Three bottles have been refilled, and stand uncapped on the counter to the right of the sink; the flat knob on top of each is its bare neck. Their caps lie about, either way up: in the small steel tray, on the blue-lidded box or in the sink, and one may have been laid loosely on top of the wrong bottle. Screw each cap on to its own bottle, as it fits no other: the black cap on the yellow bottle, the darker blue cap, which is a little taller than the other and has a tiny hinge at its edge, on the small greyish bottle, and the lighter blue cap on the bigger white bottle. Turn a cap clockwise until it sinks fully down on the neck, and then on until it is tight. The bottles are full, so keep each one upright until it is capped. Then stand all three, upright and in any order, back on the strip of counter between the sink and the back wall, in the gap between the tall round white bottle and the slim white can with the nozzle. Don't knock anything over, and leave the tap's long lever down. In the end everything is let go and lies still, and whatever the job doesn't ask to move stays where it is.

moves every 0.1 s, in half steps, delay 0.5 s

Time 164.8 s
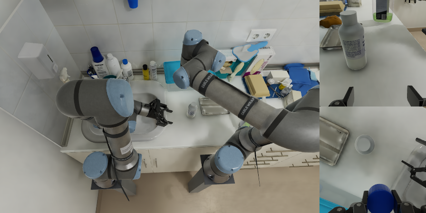C558 R534690407500600500413500451037 L520738380587549496495501400078

R468474524
R468474524
R468474522500496500490
R466480523
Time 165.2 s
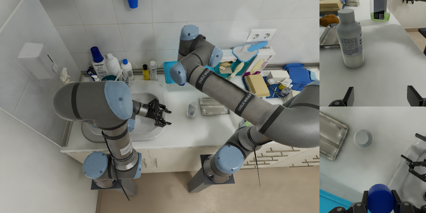C558 R530687410500600500414500450037 L519738380587549495494500400078

R464484525500496500490
R462488525500494500490
R460490525
R460492525
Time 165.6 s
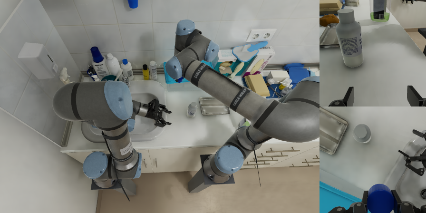C558 R526683413500600500415500448037 L519738380587549495494500400078

R458492525500494500490
R458492527
R462492525
R462500523500494500490
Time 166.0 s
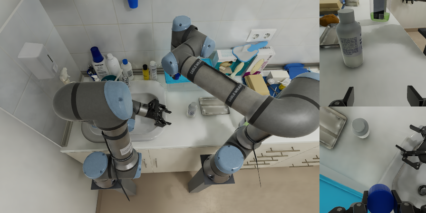C558 R522681416500600500416500446037 L519738380587549495494500400078

R462506523
R459512521
R459516521500494500490
R458518523
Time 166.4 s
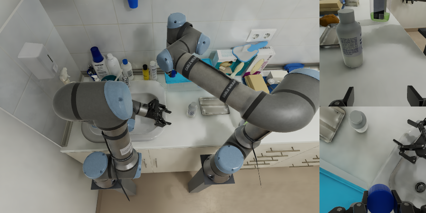C558 R517680419500600500417500445037 L519738380587549495494500400078

R460520523500494500490
R458520523
R461520521500494500490
R461522519
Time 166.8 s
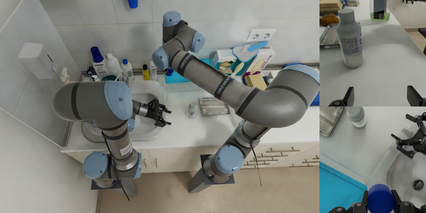C558 R512681421500600500418500443037 L519738380587549495494500400078

R461524519
R461526519500494500490
R461526519
R461528519
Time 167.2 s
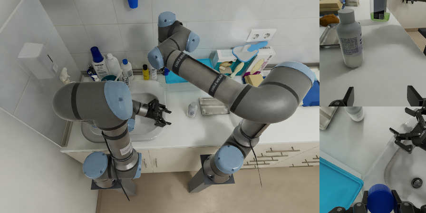C558 R507683424500600500419500441037 L519738380587549495494500400078

R461528521500494500490
R461528521
R463528519
R463528519500494500490
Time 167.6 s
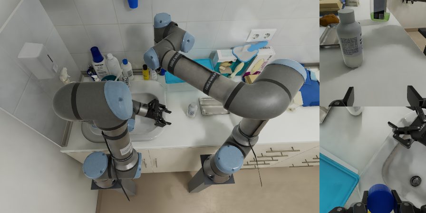C558 R503685426500600500420500440037 L519738380587549495494500400078

R463528519
R463528521
R463528521500494500490
R463528521
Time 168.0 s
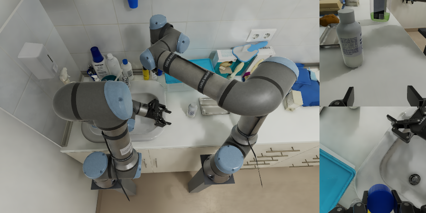C558 R498688429500600500422500438037 L519738380587549495494500400078

R463528521500494500490
R463528521
R463528521500494500490
R463528521
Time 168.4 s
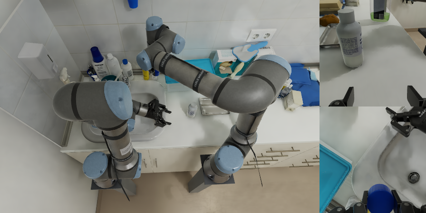C558 R494692431500600500423500437037 L519738380587549495494500400078

R463528521500494500490
R464528523
R464528523500494500490
R464528523
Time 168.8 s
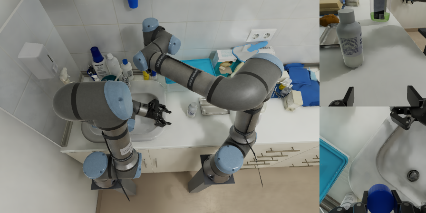C558 R489695433500600500424500435037 L519738380587549495494500400078

R464528523500494500490
R464528523
R466528523500494498490
R466528523
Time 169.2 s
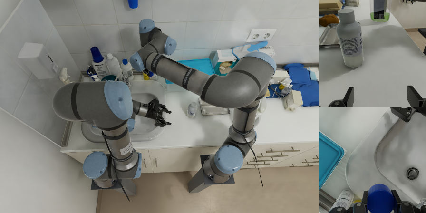C558 R485698436500600500426500433037 L519738380587549495494500400078

R466528523500494500490
R466528525
R464528525500494500490
R464528525
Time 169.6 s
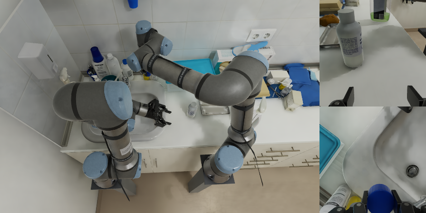C558 R481701439500600500427500432037 L519738380587549495494500400078

R464528525
R464528525498496500490
R470524522
R470522524500496500490
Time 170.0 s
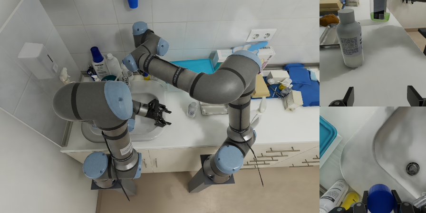C558 R477704441500600501429500430037 L519738380587549495494500400078

R472522528
R472520530
R470520534500496500490
R471520536
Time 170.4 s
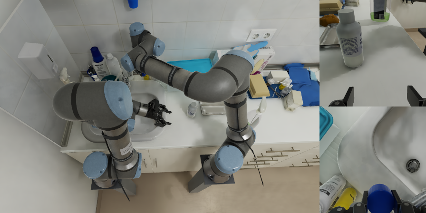C558 R472707444500600500430500429037 L519738380587549495494500400078

R472520536
R480516528
R480514529
R482512531
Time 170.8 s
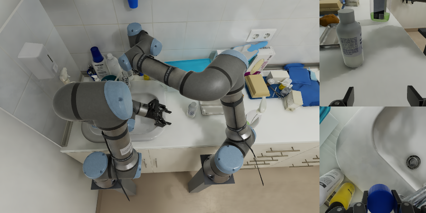C558 R469709448500600501431500428037 L519738380587549495494500400078

R481512537
R481510539
R481510541
R481510543
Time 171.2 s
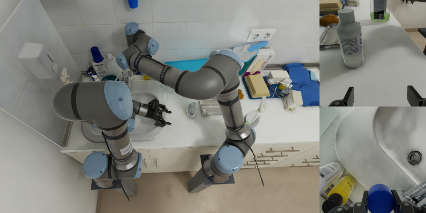C558 R466711452500600501432500427037 L519738380587549495494500400078

R481510543
R483510543
R485510541
R487510539
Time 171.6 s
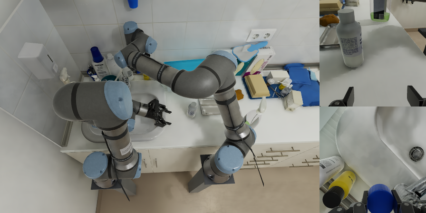C558 R463712456500600501432500427037 L519738380587549495494500400078

R490510531
R494510528
R496508526
R498508526
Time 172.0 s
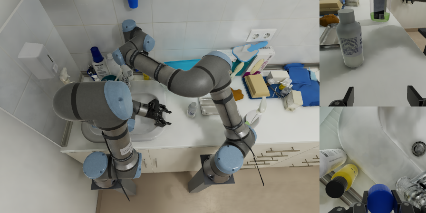C558 R461713461500600501432500427037 L519738380587549495494500400078

R498508526
R498508524
R500508522
R499508520
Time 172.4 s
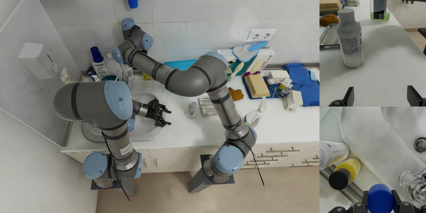C558 R459713465500600501432500427037 L519738380587549495494500400078

R499508518
R499508516
R501506514
R501506512
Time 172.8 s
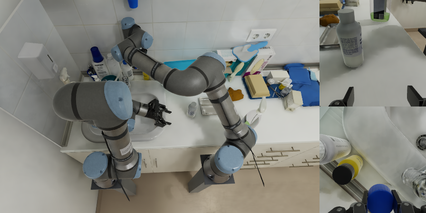C558 R459714468500600501432500427037 L519738380587549495494500400077

R501506512
R501506510
R501506510
R501506510
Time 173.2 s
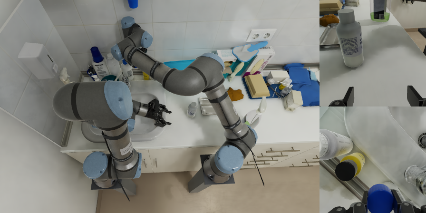C558 R459714470500600501432500427037 L519738380587549495494500400077

R503506510
R503506508
R503506508
R501504508
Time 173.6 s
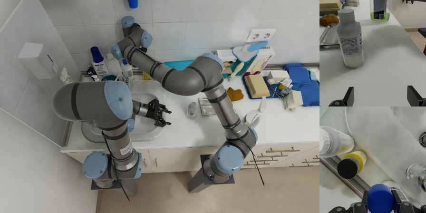C558 R459715471500600501432500427037 L519738380587549495494500400077

R501504508
R501504508
R501506508
R501506508
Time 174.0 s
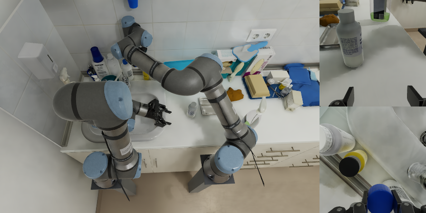C558 R459715472500600501432500427037 L519738380587549495494500400077

R503506508
R502506506
R502504504
R502504502
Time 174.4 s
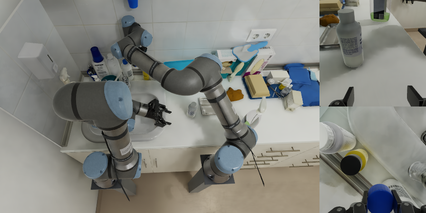C558 R459715473500600501432500427037 L519738380587549495494500400077

R502504500
hold
hold
hold
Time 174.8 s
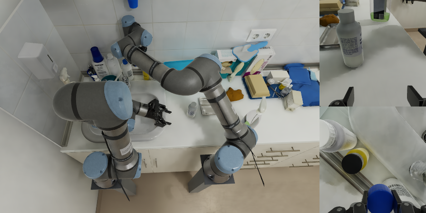C558 R459715474500600501432500427037 L519738380587549495494500400077

R503500488 L502500502
R504498476 L504500504500500498500
R506496466 L508498505
R505488458 L511498507
R503488460 L511498507
R507488459 L508498505
R511490459 L508498505500500498500
R515490457 L506498506
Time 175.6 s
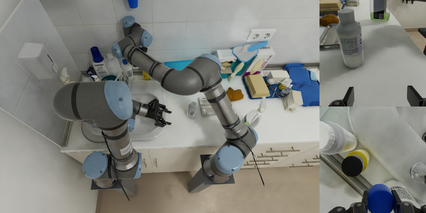C558 R459716473500600500431500427037 L519738380587549495494500400077

R519490457 L506498506
R519490455 L506498506
R521488454 L506498506502498498500
R521488454 L506498506
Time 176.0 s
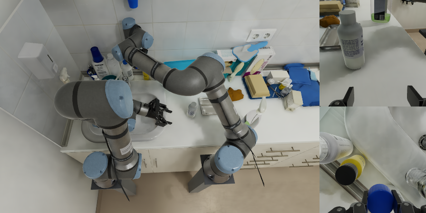C558 R460715468500600500431500427037 L520738380587548495494500400077

R517490463 L506498504
R522490466 L506500502
R526492468500502500490 L506500502
R530492470 L506500502
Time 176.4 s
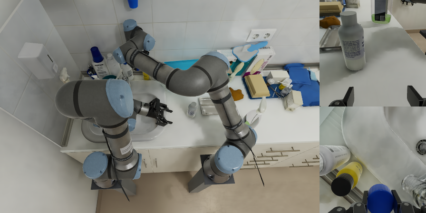C558 R463715463500600500431500427037 L521737381588548495494500400077

R534492470 L506500504
R536492469500504500490 L508498503500500498500
R538492469 L508498505
R540494471 L508498505
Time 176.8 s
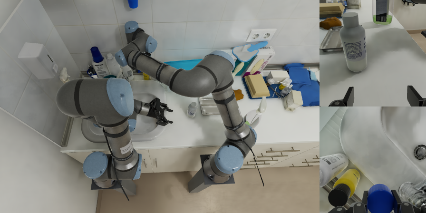C558 R465714458500600500431500427037 L522737382588547496495501400077

R534494475 L506498504
R534494475502504500490 L506498504
R536494475 L506498504
R538494475 L506498504
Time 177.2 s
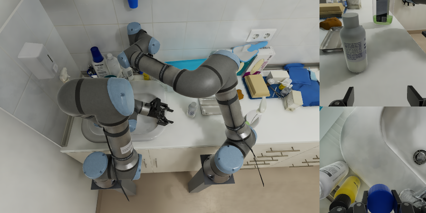C558 R470714455500600500431500428037 L522737382588547496495501400077

R540492475500504502490 L506498506500500498500
R542492475 L506498506
R542492473500504502490 L506498506
R542494473 L506498506
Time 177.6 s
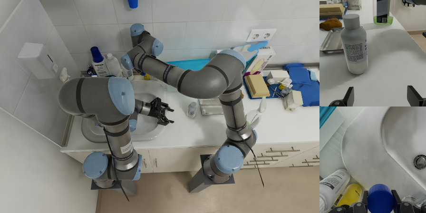C558 R474714451501600500430500429037 L523737382588547496495501400077

R536494475 L506500504
R534494475502504500490 L506500504
R534494475 L506500504500500498500
R536494475 L506498504
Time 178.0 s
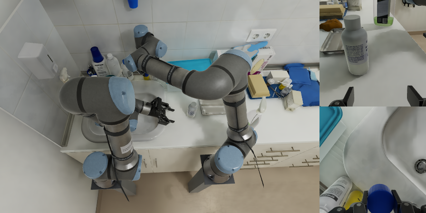C558 R479713448500600500429500430037 L524737383589546496495501400077

R540494473500504500490 L506498506
R540494473 L506498506
R542492473 L506498506
R540492473500504500490 L506498506
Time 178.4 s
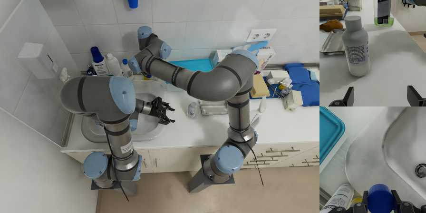C558 R483713445500600500428500431037 L525737383589546496495501400077

R534494475 L506498504
R534494475 L506498504500500498500
R536494473502504500490 L506498504
R538494473 L506498504
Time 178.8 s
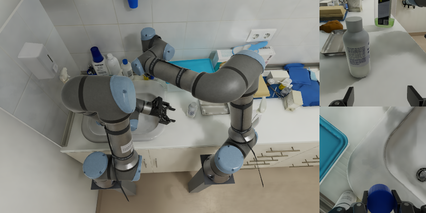C558 R488713442500600500427500432037 L525737384589545496495501400077

R538492471502504502490 L506500504
R540492471 L506500506
R540492471500504502490 L508500505500500498500
R540492471 L508498505
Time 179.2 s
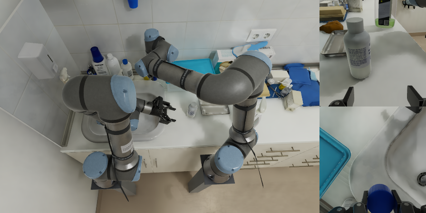C558 R492712439501600499426500433037 L526736384589545496495501400077

R534494473 L506498504
R534494473500504500490 L506498504
R534494473 L506498506
R536494471 L506498506
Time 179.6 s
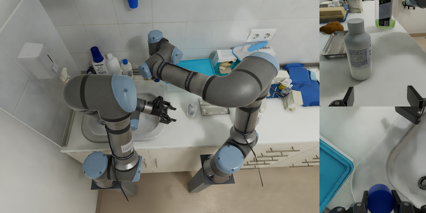C558 R497712436500600500425500434037 L527736385589545496495501400077

R536494471502504500490 L507498508
R538494469 L505498508
R538492469 L505498508
R538492469500504500490 L505498508
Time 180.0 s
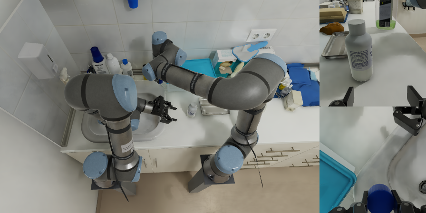C558 R501712432500600499424500435037 L528736385590544496495501400077

R534494473 L504498506
R534494473 L504498506
R534494473500504500490 L504498506
R536494471 L507498508
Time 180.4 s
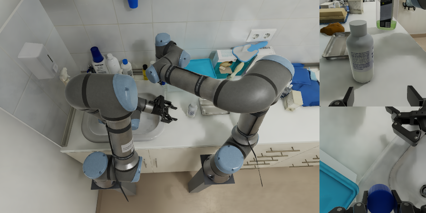C558 R506711429500600500423500436037 L528736386590544496495501400077

R538494469 L507498508500500502500
R538496469500504500490 L507498508
R540496469 L507498508
R538496469502504500490 L505498508
